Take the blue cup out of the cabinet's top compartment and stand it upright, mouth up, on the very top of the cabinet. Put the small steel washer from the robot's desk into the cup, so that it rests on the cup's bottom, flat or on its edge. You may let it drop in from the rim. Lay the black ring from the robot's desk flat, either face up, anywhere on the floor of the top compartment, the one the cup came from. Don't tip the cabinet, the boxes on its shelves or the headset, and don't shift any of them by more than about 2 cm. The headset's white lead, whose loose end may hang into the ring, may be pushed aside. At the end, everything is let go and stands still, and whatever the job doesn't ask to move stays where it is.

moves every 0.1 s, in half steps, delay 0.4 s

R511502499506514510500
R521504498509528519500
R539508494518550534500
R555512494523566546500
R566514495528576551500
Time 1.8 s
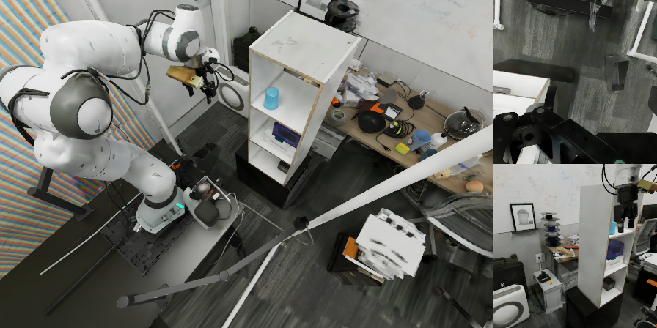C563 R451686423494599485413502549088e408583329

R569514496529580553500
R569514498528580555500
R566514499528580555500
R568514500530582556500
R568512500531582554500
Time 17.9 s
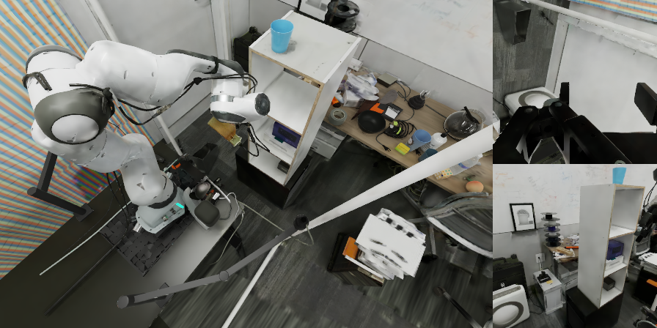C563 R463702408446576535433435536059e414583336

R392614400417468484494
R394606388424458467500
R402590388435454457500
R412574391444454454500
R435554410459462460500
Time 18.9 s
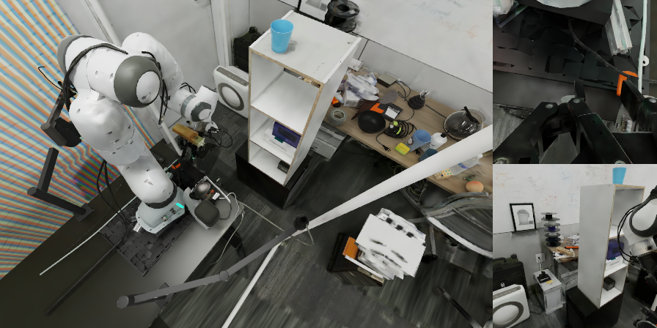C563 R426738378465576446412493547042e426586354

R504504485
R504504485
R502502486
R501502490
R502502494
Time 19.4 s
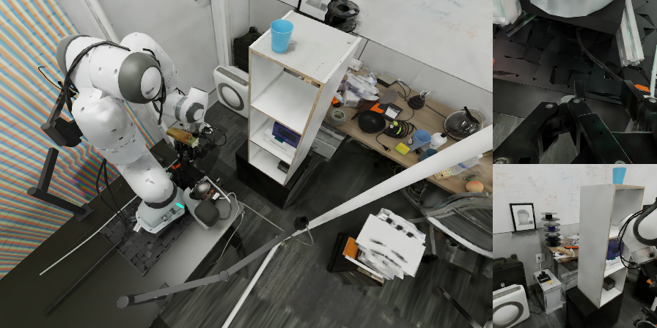C563 R425740376470576442411499545042e426586355

R501500496
hold
hold
hold
hold
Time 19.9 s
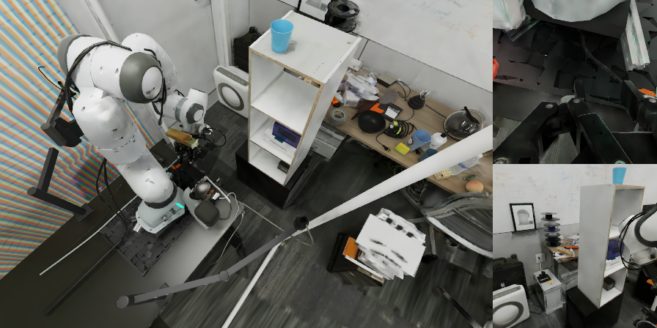C563 R425740374471575441410500544042e426586356

R486500506500484500500
R474500512498468499500
R453500520496446501500
R436500530494430500500
R424500537491418502500
R419498540489412501500
R418502536487410501500
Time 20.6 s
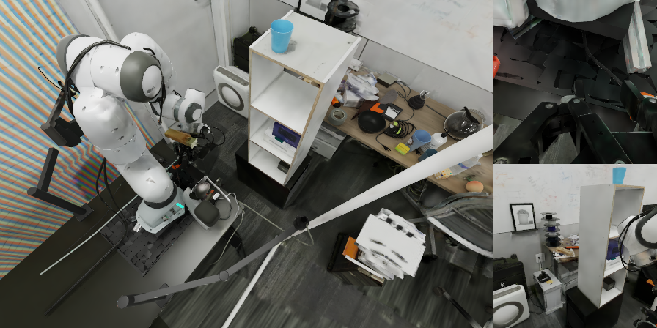C563 R423740374478575438406501534042e425587357

R419506532485410500500
R419516522485412500494
R420524513484414498494
R428530505486422496491
R434532501486432496500
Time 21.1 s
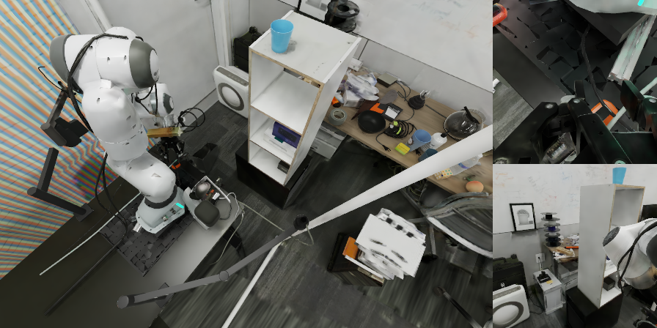C563 R410742380517573434403502478042e420590366

R449526498488448497495
R460518502490462497500
R478508504492478498500
R488500507495488496500
R495494509497496497500
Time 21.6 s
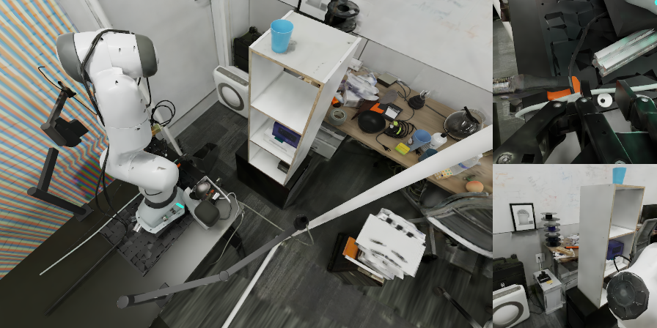C563 R398747380549569447426501433031e415596379

R495492509
R496492507
R496492505
R496492505
R495494503
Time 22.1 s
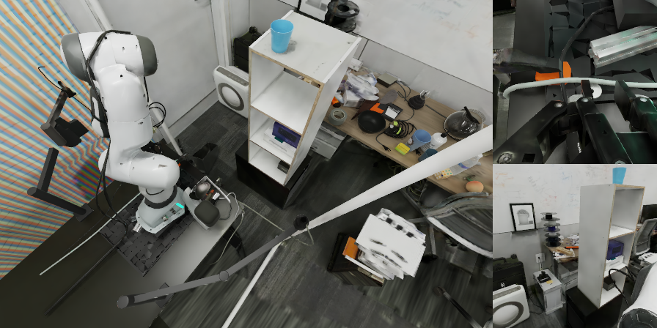C563 R395749380554568450432500426030e412600384

hold
hold
hold
hold
hold
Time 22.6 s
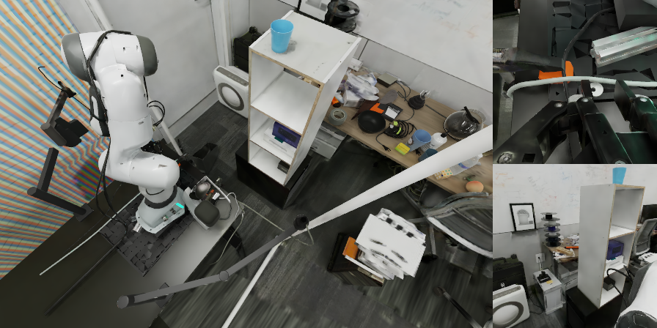C563 R395748381555567451433501426030e412600384

R508510492491502494500
R514520487485502486500
R517532484479502480500
R517544484477502477500
R512546487481502480500
R506542491484502483500
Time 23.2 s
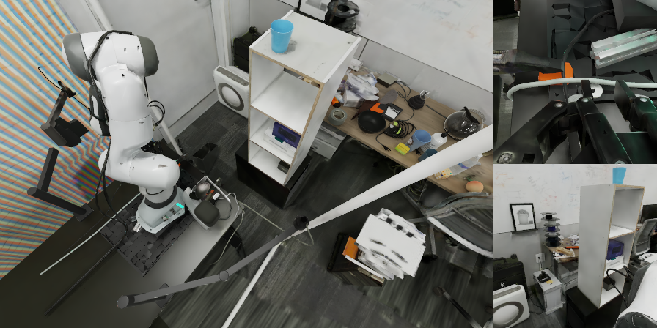C563 R396748380557564448432500426030e412603387

R505534497491500487500
R503528503496498493500
R502522507499498496500
R504520507
R506514508
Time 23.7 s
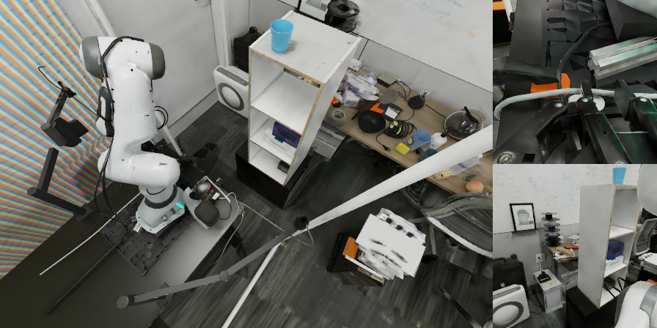C563 R398754376561552440430499428030e412613397

R507510506
R507506506
R505506505
R505506505
R505506505
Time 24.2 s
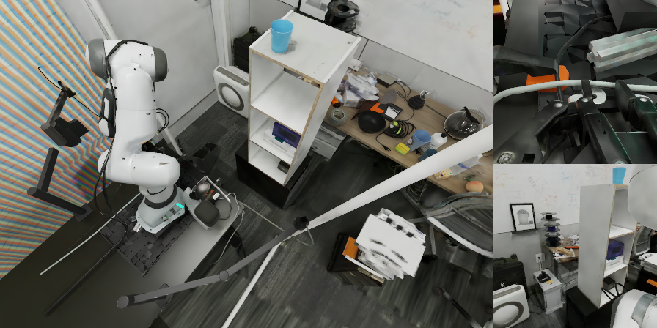C563 R398756376561550439430498429030e412617400

R505506504
R505506504
R503506503
R503506503
R503506503
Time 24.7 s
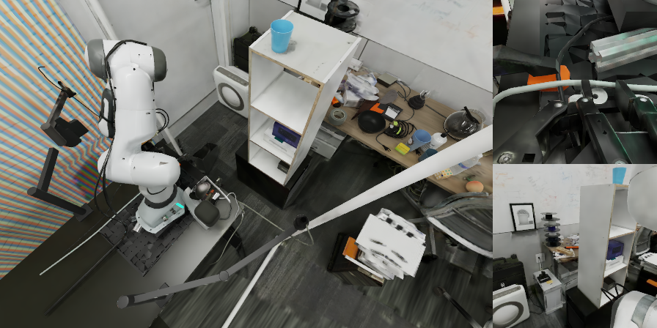C563 R398756377563550440431499428030e411617400

R501506502
R499506502
R499506502
R499506502
R499506502
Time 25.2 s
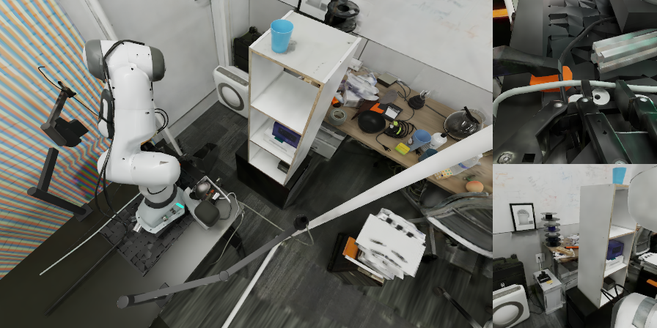C563 R398756377564549440431500427030e410617400

R499506502
R499506502
R499506502501500502471
R499506502501500502471
R499506502501500502474
R498506501501500502483
R498506501501500502483
R498506501501500502483
R498506501
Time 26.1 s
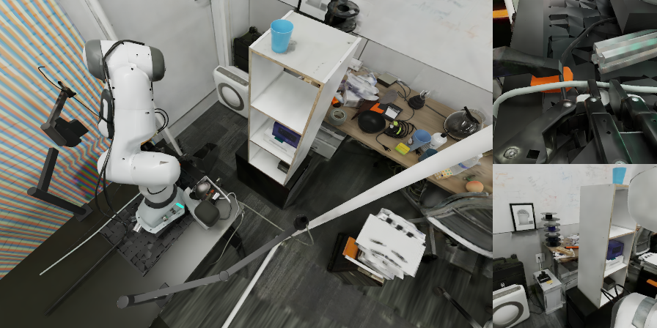C563 R398756377564549440431500427018e410617400

R498506501
R498506501
R498506501
R498506501
R498506501
R498506501
R498506501
R498506501
R498506501
R498506501
R498506501
R498506501
R498506501
R498506501
R498506501
R498506501
R489494509
R481480518
R479454530507510506490
R477426539509516511490
R486386544517530515490
R498354545521538520490
R534336542534544520490
R569330537545548518490
R600332527555548513490
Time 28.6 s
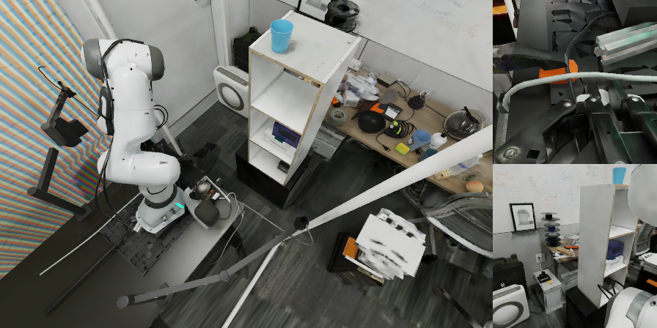C563 R395752383558554439427502432018e411611393

R621336520560548508490
R631338523565548503490
R634336532572550501490
R633332536575550500490
R626336532574552502490
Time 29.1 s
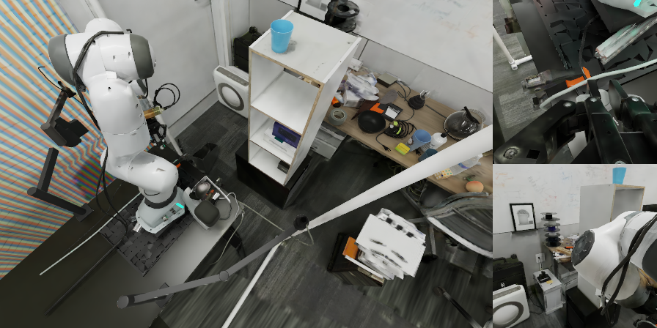C563 R403727394529573438409502459018e412590362

R616348521568550502490
R608364515564548503490
R604374514558546501490
R602378515556544501490
R602378515552542498490
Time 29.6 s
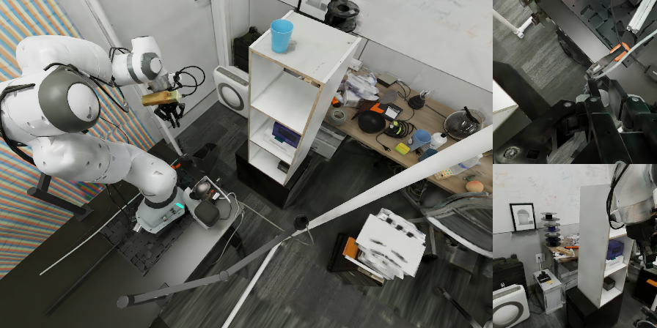C563 R428698405512594468401511494018e398585322

R601374517551540497490
R601370517550536493490
R601368517548536490490
R602368515545534487490
R602368513543534485490
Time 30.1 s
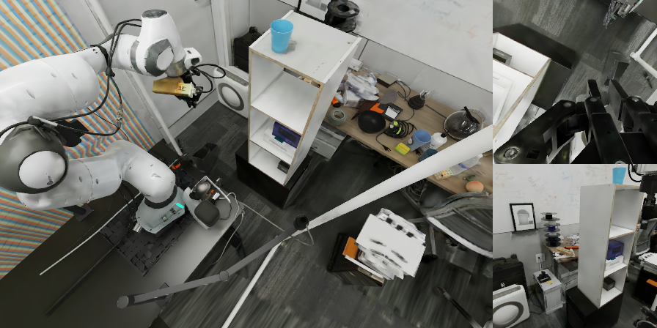C563 R450672411510600502404509526018e388592304

R603370511540534482490
R603370511538534481490
R605370512538534481490
R607372510536532481490
R610372513536532481490
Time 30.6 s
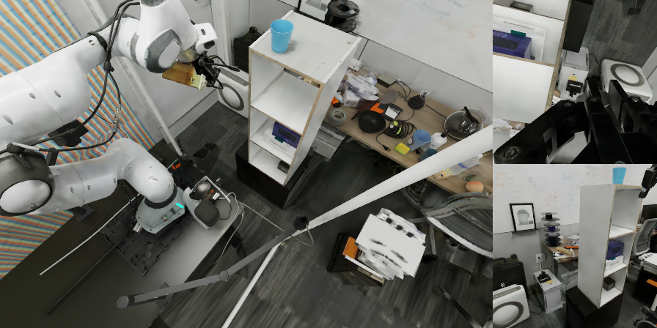C563 R472646414524592530412507548018e382596301

R614376516534532480490
R622394537531528484490
R634412557527526485490
R640448588517518490490
R644478610510512494490
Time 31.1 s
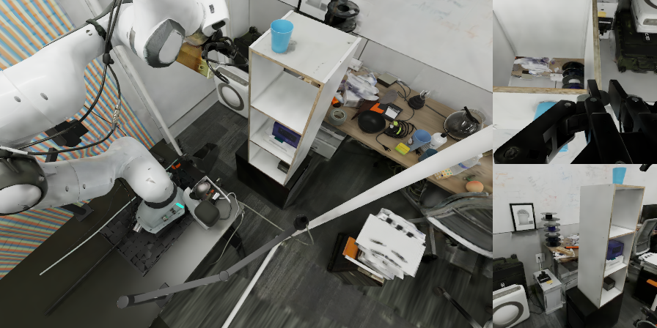C563 R493619415545576547425504566018e381595305

R632502617502506499490
R618514613
R591528591
R566538570498502501490
R543544549
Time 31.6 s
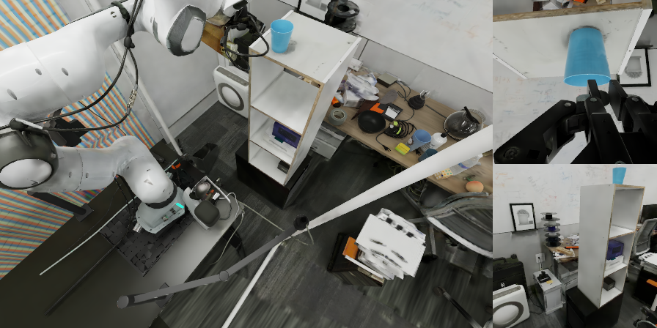C563 R516606427557564553432500573018e391588316

R526550534
R513538522
R505526514
R498516508
R496512505
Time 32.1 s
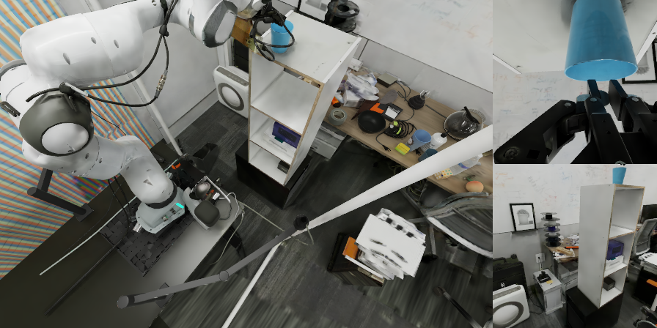C563 R529611438557563553432500574018e404583327

R495512505
R496512505
R497510503
R498508499
R499506498
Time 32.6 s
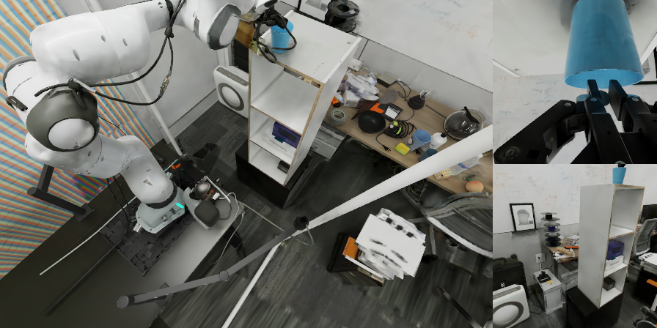C563 R530613440557563552432500574018e406583329

R499504498
hold
hold
hold
hold
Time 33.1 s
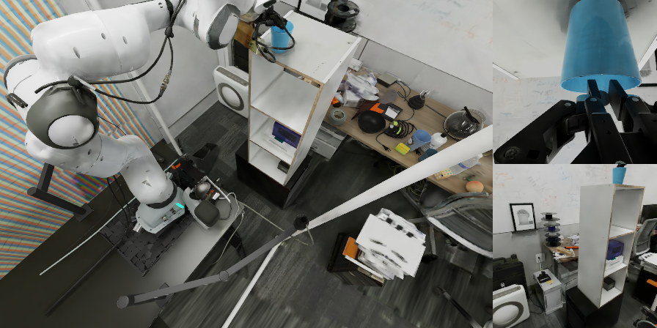C563 R530614440557564551433500574018e406583330

hold
R498498499500500500514
R498498499500500500511
R498498499500500500511
hold
hold
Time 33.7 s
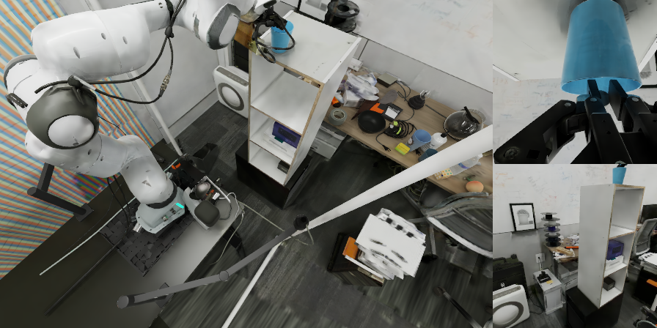C563 R530615440557564551433500574018e406583330

hold
hold
hold
hold
hold
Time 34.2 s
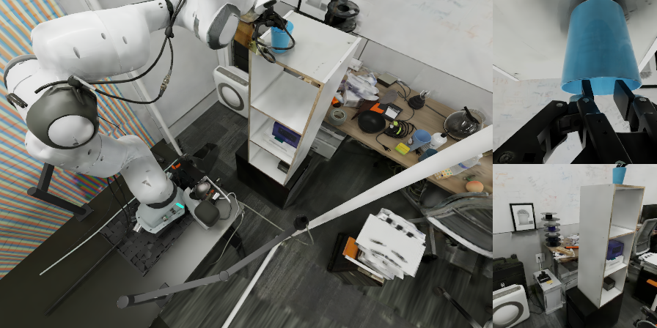C563 R530615440557564551433500574029e405583330

hold
R495474496
R490446491
R465442468
R441450444
R410478413
R385504388499500504500
R379550372492502514500
R381584366485502523500
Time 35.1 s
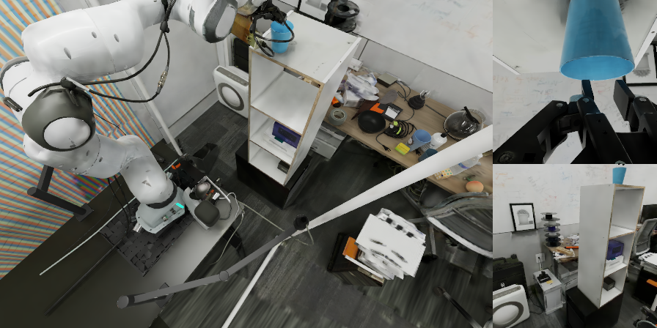C563 R526607438557565551433501574029e401584326

R406622373478504534500
R431648388472504542500
R455662401468504547500
R469668409465504551500
R479666411463504552500
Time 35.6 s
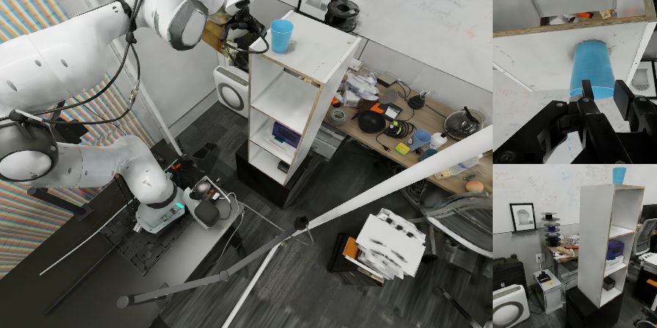C563 R508613417552574543435501576029e387589315

R484664413461504552500
R488664414461504552500
R490664416461504552500
R491666419463506552500
R490668421465506553500
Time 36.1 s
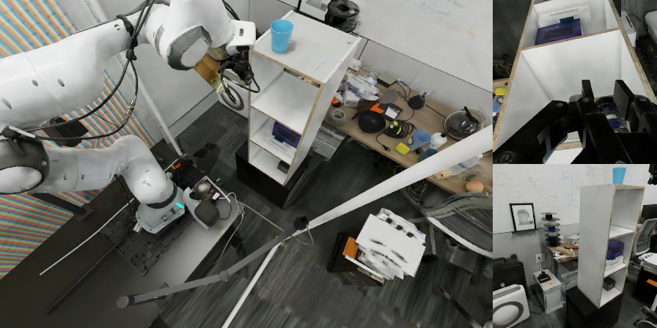C563 R499643397525594521439498580029e385590314

R493670426467506553500
R495672428469508554500
R496672431471510552500
R498674431473512553500
R499676434475512553500
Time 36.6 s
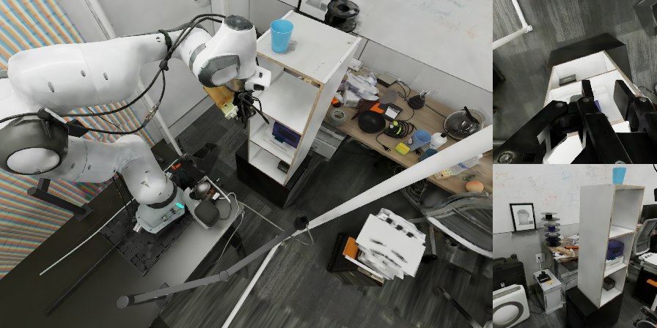C563 R495672381493600496446500584029e399585322

R503676436475514553500
R508676440475514553500
R509676442477516556500
R500674438476516558500
R491672433477516560500
